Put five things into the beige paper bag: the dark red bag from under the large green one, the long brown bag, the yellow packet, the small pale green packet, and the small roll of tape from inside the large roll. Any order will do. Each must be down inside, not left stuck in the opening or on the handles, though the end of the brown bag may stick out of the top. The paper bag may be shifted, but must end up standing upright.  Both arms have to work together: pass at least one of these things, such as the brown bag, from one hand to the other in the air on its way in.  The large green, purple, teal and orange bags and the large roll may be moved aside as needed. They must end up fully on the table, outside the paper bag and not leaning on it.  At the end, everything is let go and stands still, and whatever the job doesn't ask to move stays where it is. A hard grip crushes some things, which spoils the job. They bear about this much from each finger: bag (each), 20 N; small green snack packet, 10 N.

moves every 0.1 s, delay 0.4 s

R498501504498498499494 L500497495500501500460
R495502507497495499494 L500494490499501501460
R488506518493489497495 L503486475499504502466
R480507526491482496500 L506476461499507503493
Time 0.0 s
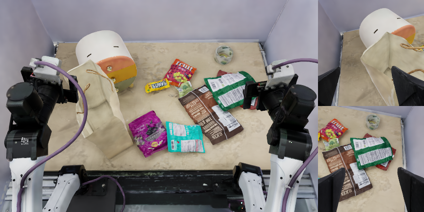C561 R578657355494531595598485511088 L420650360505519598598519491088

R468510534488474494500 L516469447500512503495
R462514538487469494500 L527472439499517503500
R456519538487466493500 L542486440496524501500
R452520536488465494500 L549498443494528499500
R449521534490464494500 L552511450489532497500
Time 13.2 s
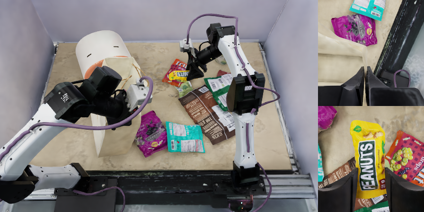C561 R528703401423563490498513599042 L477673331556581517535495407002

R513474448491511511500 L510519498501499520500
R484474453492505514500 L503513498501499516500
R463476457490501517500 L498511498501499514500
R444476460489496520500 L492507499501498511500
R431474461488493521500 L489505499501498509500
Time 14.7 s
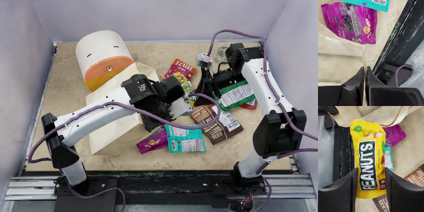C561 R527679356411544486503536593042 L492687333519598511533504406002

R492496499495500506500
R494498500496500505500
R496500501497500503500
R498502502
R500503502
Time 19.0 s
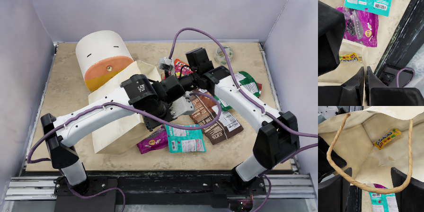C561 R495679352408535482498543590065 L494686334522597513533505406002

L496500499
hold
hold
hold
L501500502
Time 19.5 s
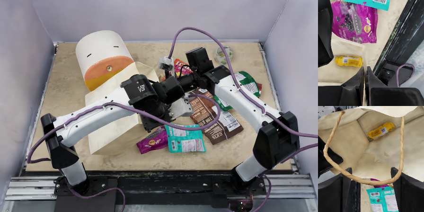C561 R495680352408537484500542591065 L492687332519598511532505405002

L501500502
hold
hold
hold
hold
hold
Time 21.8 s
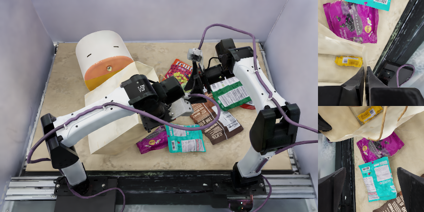C561 R520681362410541487507543590087 L492687333518598512533505406002

R511546542493521465500
R510546543496523465500
R511545544497525465500
R511545544499527466500
R511544545501528466500
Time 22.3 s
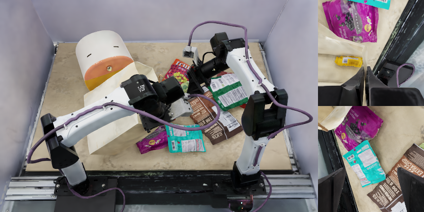C561 R525695375425566492531546583087 L491687332518598512533505406002

R512543542503529467500
R512541541504529468500
R512535536506527472500
R511528532507524476500
R510519523507519481500
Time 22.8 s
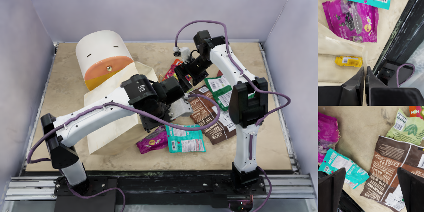C561 R527712390454589502565532568087 L491687332518598512533505406002

R508510519507515485500
R505502513507510490500
R504499510506507493500
R503498507505505494500
R502498505504504495500
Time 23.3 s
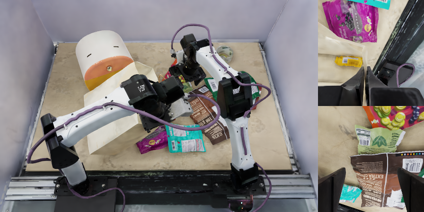C561 R529726400481598511586511550087 L491687332518598512533505406002

R502498504504503495500
R501497504504502496500
R501498504503502497500
R501498502502501498500
R501498501
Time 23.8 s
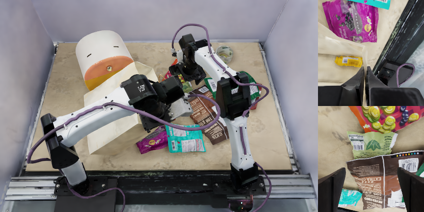C561 R530727402486598514589506546087 L491687332518598512533505406002

R501498501
R500498500
R499498500
R499498500
R499498500
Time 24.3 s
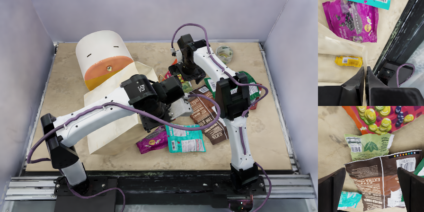C561 R530727403489598517590502544087 L491687332518598512533505406002

R499498500
R499498500
R499498500
R499498500
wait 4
R500503499
R499506499500499500500
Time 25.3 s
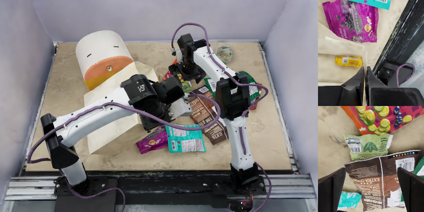C561 R530726404489598518590502544087 L491687332518598512533505406002

R498516500500497499500
R497524500500495499500
R496530500499495499500
R498527499499495499500
R499527501499497499500
R501528501498497499500
R501529500498498499500
R501529499497498499500
R501529498497498499500
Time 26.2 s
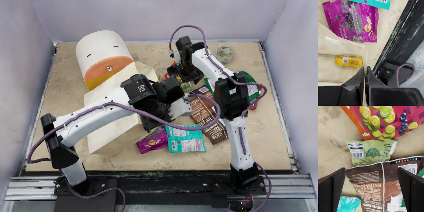C561 R528730404489597519588501547087 L491687332518598512533505406002

R501527499497498499500
R501527498497499499500
R501526497497499499500
R502523496497499499500
R502520496497499499500
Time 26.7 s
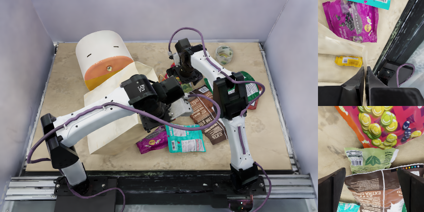C561 R528734405488597520588501548087 L491687332518598512533505406002

R502519495497499499500
R502518495497499499500
R502518495497499499495
R502516495497499499495
R501511497498499499494
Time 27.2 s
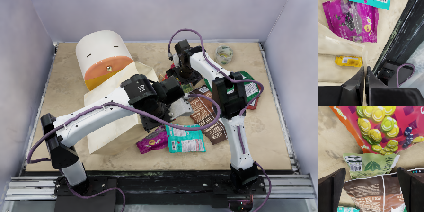C561 R528736406488597520588501548087 L491687332518598512533505406002

R501504499499499500494
R500499501500499500495
R500497501
R500497501
R500497501
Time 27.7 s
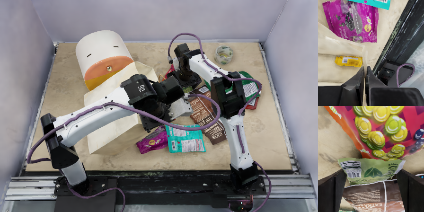C561 R528741404489598517588501548081 L491687332518598512533505406002

R499497501
R499497501500500501495
R500498501500500501495
R500498501
R500498501
R500498501
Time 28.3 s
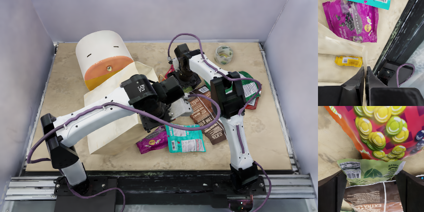C561 R528741404489598517587501549078 L491687332518598512533505406002

R501498501
R501499500500501500495
R501499499500501499495
R501499499500500499495
hold
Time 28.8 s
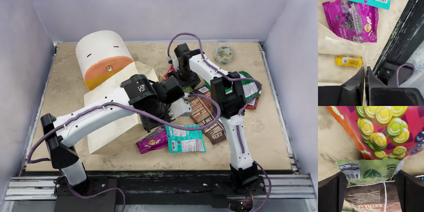C561 R528741405488598517587502549074 L491687332518598512533505406002

hold
hold
R501499500501501500507
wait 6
R499498501
R499497501
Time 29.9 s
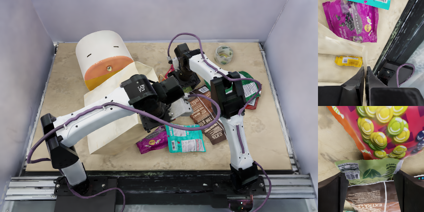C561 R528741404489598516587502549071 L491687332518598512533505406002

R500497501
R500497501
R500497501
R499497501
R499497500
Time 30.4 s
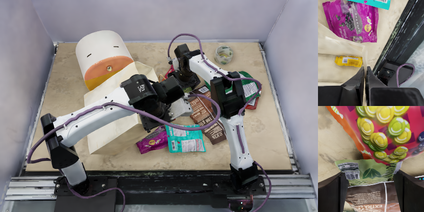C561 R528741404488598517587502549071 L491687332518598512533505406002

R500497501
R500497501
R500498501
R499498500
R499498500
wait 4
R500498501
R500495501
